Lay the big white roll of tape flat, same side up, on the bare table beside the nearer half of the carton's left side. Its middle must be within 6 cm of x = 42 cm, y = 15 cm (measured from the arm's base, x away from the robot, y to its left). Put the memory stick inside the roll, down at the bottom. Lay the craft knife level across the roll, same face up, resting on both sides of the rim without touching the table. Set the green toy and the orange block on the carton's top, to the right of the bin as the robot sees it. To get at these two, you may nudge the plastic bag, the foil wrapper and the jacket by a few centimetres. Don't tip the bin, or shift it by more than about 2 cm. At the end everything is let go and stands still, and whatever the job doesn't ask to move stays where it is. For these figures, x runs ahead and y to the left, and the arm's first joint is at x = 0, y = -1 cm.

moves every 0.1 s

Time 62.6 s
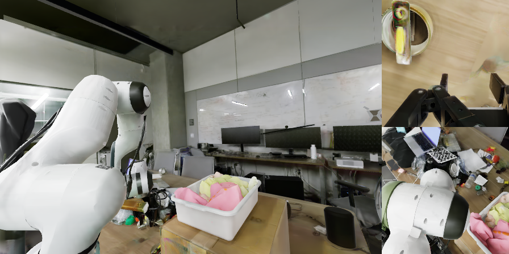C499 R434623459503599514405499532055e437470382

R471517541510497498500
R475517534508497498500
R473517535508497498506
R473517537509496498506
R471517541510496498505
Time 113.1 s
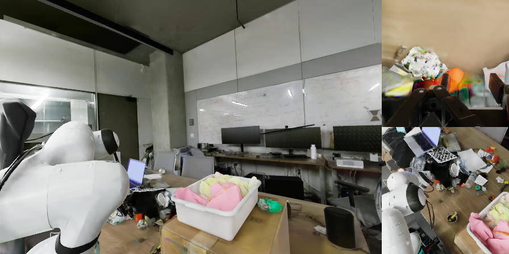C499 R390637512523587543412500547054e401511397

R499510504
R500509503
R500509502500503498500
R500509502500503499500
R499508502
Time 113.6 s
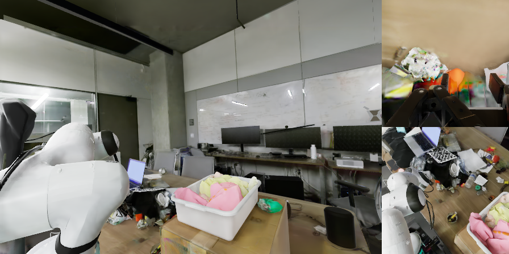C499 R390639513524587543412500548054e401513397

R499506502
R500503501
hold
hold
R500498500
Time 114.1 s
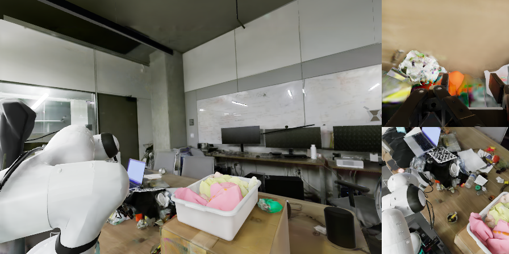C499 R390640513525587543413501549054e400515398

hold
hold
hold
hold
hold
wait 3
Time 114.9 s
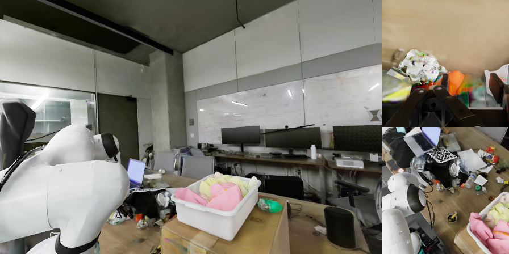C499 R390640513525587543413501549054e401515398

hold
hold
R500498499
R500498499
hold
R501500498
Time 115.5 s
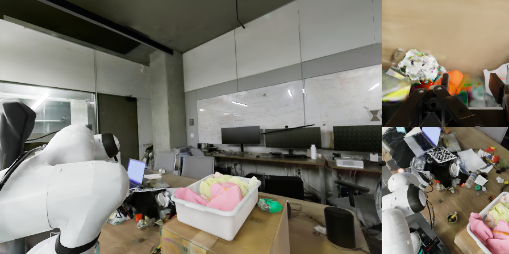C499 R390640513525587543413500549054e401515398

R501500498
R501501498
R501500498
hold
hold
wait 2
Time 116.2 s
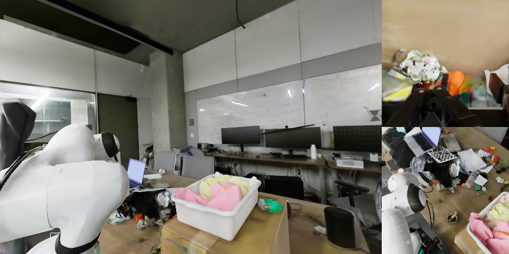C499 R390640513525587543413501549054e401515398

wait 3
R504513507
R508524513
R509526514
R511529521
R510528525
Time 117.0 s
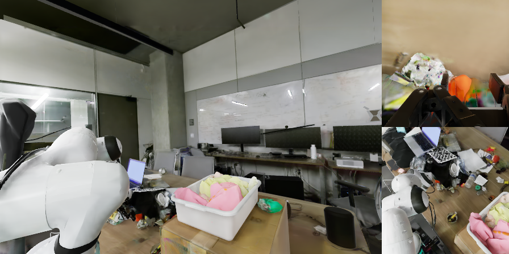C499 R394644514525587542413501550054e403518399

R507522523
R506518524
R506514522
R505512521
R503511517
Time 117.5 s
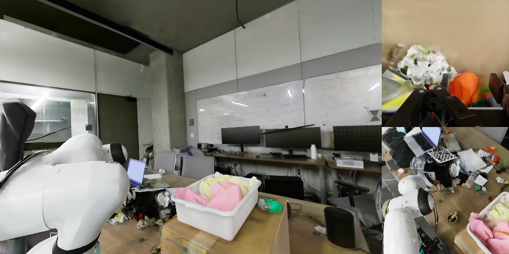C499 R398647520525587542413501549054e407525401

R502511515
R501511513
R502510514
R503509515
R505508516
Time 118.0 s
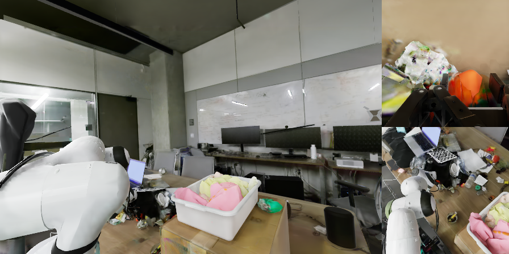C499 R399648521525587542413502550054e409528402

R503507515
R501507513
R499506511
R498506510
R498506509
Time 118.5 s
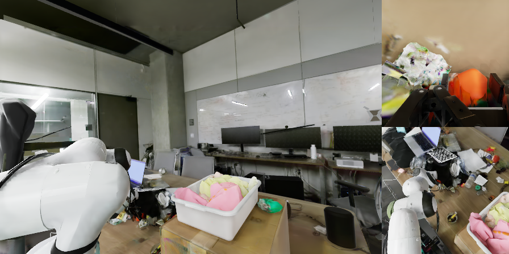C499 R401649523526587542413502550054e410530402

R498505509
R498503508
R498500507
R497497505
R497497503
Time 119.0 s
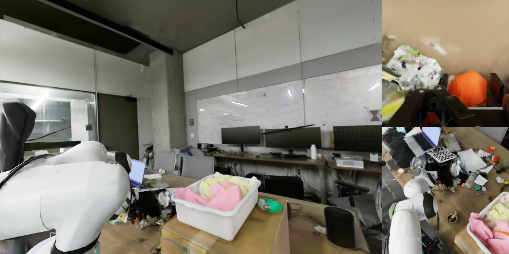C499 R401651524525587542413501550054e411534402

R497497503
R498497502
R498497502
R498497502
R498497502
R499497504
R499497507
R499497507
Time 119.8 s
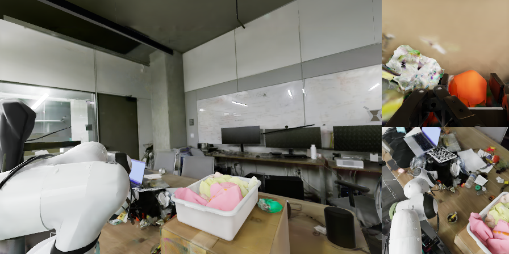C499 R401651525525587542413501550054e411534402

R499497506
R498497505
R498497504
R498497503
R498497503
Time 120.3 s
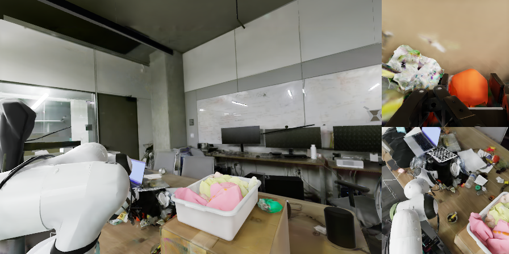C499 R401651526526587542413502550054e411535402

R498496503
R498496503
R498497503501499500460
R498497503501499500460
R497497503501499501460
R496497503501499501460
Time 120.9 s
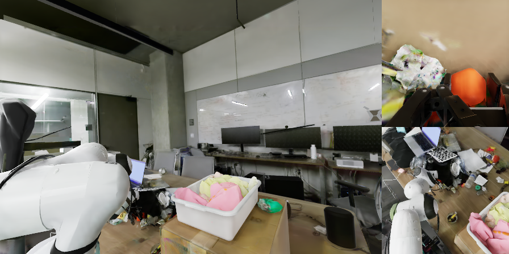C499 R402651526526587542413502550048e411535402

R496497503501499501460
R496497503501499501460
R496497502
R496497502
R496497502
R496497502
R491494496
R487491489
R483484484
R479478478
R476462472
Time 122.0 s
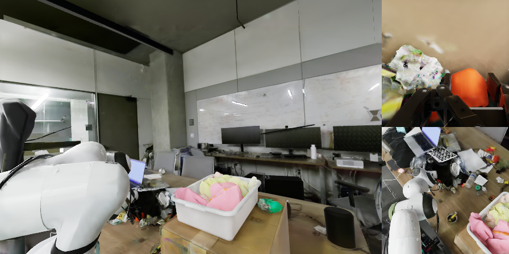C499 R400650525525587542413502548048e410534402

R478447468
R484439468
R490438468
R496452471
R501468473
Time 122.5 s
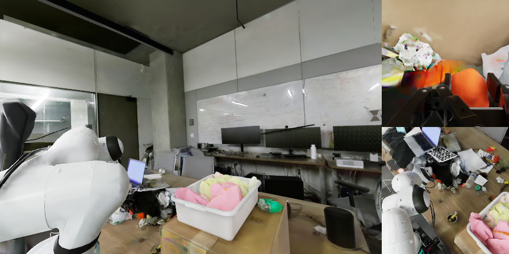C499 R392635520525587543412501548048e404517399

R504482477
R504489480
R502490484
R500489487
R501490487
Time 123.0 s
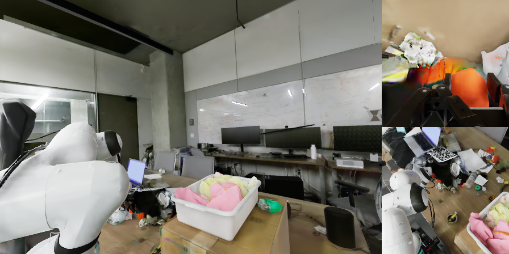C499 R392632519524586544412500548048e403512398

R503495486
R507502485
R508509486
R508511490
R505509495
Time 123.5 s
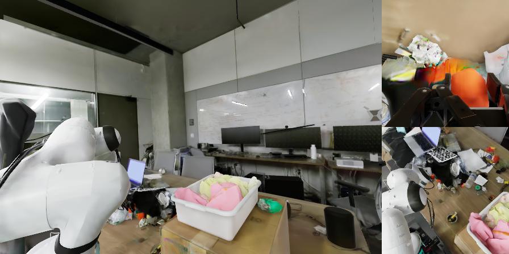C499 R393631515525587543413501549048e403508397

R501505500
R499501503
R498500504
R498500505
R498500504
R498500504
R499501504
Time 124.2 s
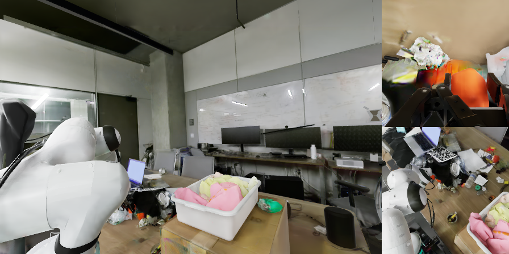C499 R393631514525587543413501549048e403508397

R499502503
R500503502
R500503501
R500503501
R501503501
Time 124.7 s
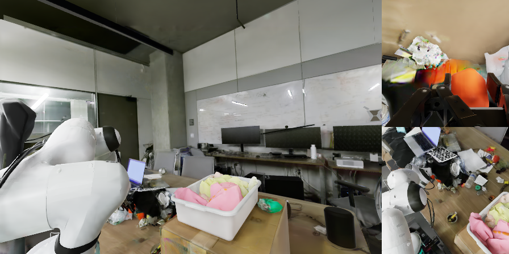C499 R393631515525587543413501549048e403508397

hold
hold
hold
hold
hold
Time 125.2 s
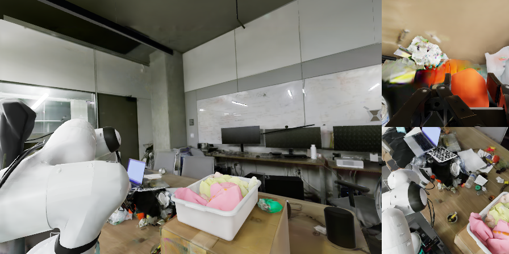C499 R393632515525587543413501549048e403508397

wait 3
R511487495499499501490
R522475492497498501490
R537457487495497502490
R547443481494496503490
R552434474492496504490
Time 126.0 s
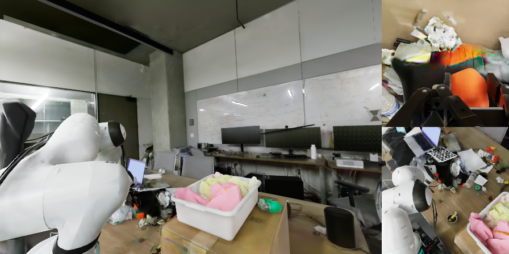C499 R404623517524588541412502548048e410501397

R552431468492495505490
R550432464491495505490
R549434461490495505490
R547436460490495505490
R546437460490495505490
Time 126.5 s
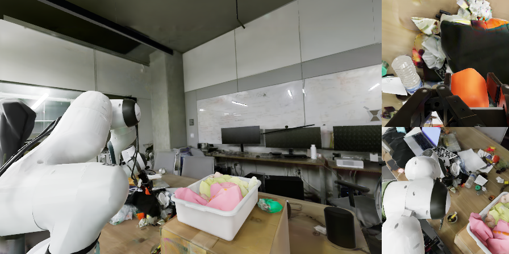C499 R423601513520591536410502544048e425482391

R546438461491495505490
R546438462491495505490
R547439463492495504490
R547440464492495504490
R548442463492495504490
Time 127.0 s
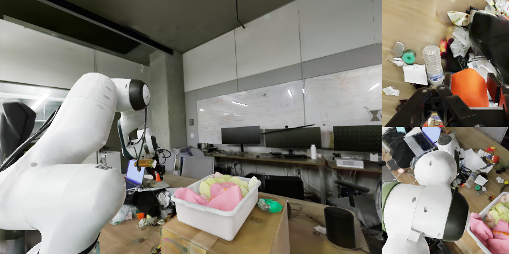C499 R443578505514595528408503539048e438468380

R548444462492495505490
R549448461492495505490
R550450459493495505490
R550454457493495505490
R551457456493495505490
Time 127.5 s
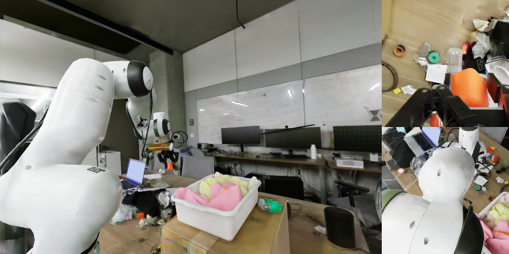C499 R467557493509598517406503533048e445459367

R544464460495495504490
R538471464498495504490
R532476468500494503490
R521484474500495503490
R522487472502495502490
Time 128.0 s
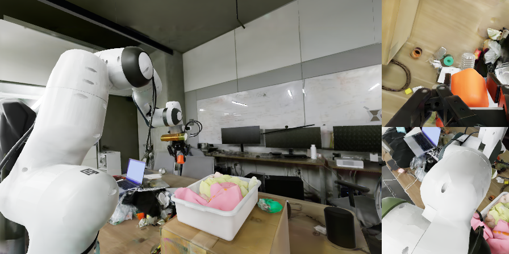C499 R482547483506599515404502526048e447455359

R524487469503494502490
R529486465504493502490
R525488469504495502490
R526488468505495501490
R526489467505495501490
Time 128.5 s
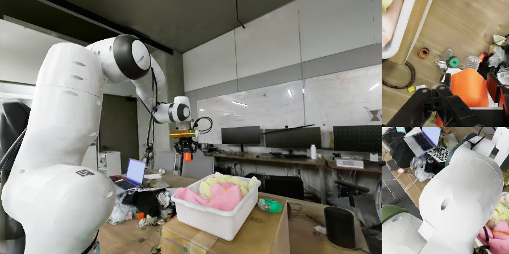C499 R493543474503599516402500519048e447452353

R528490465506494501490
R524492470506495501490
R525493469507495500490
R526494468507495500490
R529494465507494500490
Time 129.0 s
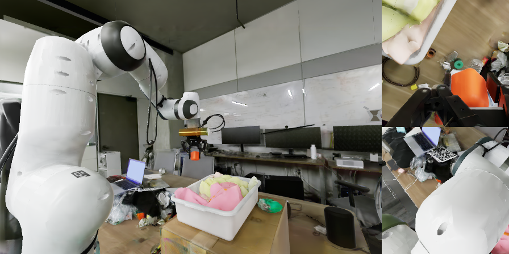C499 R504540463501598520401499511048e447450346

R524495470506496500490
R525495468507496500490
R525496468507495500490
R528497464508494500490
R524498470507496500490
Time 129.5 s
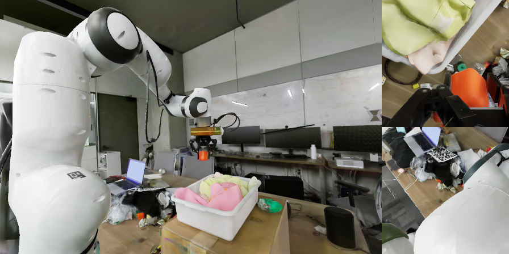C499 R513539454498597523400497504048e447448342

R525498468507496500490
R526498468507496499490
R529498465507495499490
R524498470506496499490
R524498469506496500490
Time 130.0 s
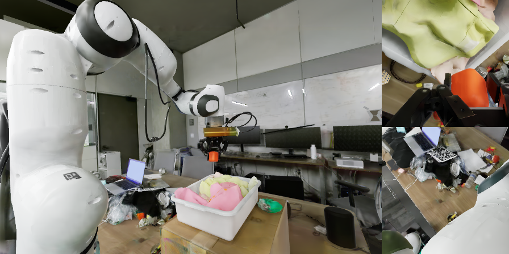C499 R525539442497596528400498497048e447448338

R524498468506496500490
R526498464506495501490
R521498469506496501490
R522497468506496501490
R523497468506495501490
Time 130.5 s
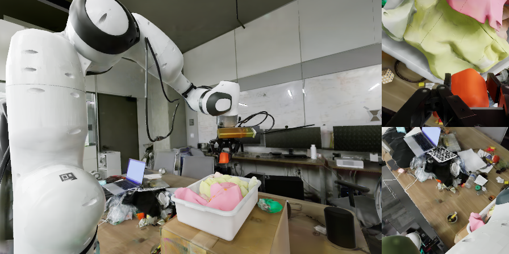C499 R535539432495595531400498490048e449448336

R526496465506494501490
R522496471505496501490
R525495471506496500490
R528495472506495500490
R532496470506494500490
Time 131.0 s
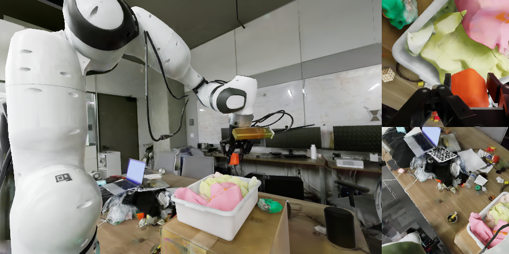C499 R544538418492593535402498482048e450448334

R528497475505496501490
R531499475505496501490
R532500475505495501490
R536501472506494501490
R532501477505496500490
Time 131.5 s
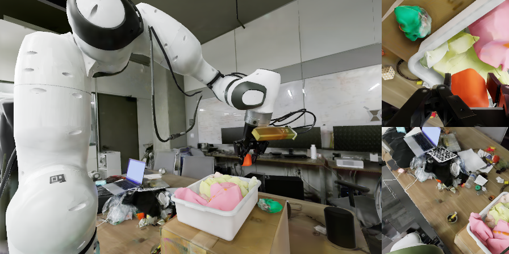C499 R554538407488592538403498475048e455449334

R533504476506495500490
R533507475506494500490
R535510471507492500490
R531509476506494500490
R528519478505496500490
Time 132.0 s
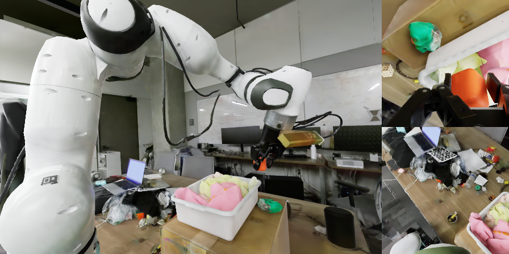C499 R563540396485590542406500466048e462451336

R524527482504498500490
R522535482503499500490
R518529486
R512533491
R507536496
